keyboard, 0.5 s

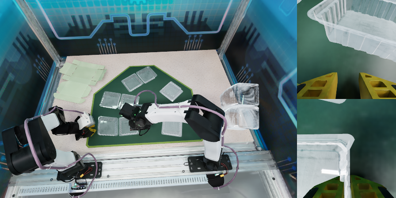R -59 805 341, -17 95 24, 98 15 11, 5. L -290 800 324, 63 73 28, 41 0 -91, 25. Camera 824, 0 85 53, 100 0 0

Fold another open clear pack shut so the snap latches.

R> a1 x5 L> d30 r2 w4 e3
